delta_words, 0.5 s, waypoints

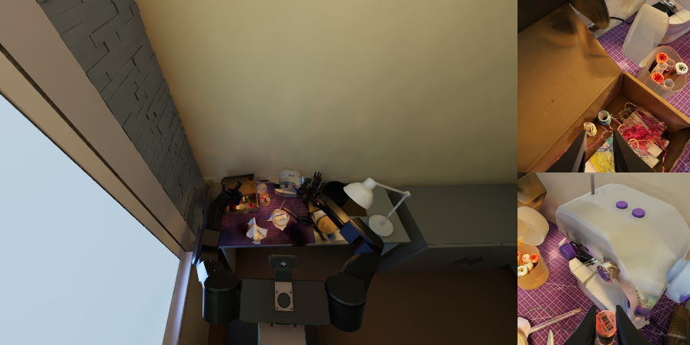R 233 1061 709, -56 43 71, 78 -2 63, 15. L -125 1093 700, 49 65 59, 77 1 -64, 21. Camera 1216, -1 78 63, 100 2 0

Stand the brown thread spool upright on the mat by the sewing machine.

R right 20 down 10 near 1 tipnear 1 cw 1 close 3 L open 1
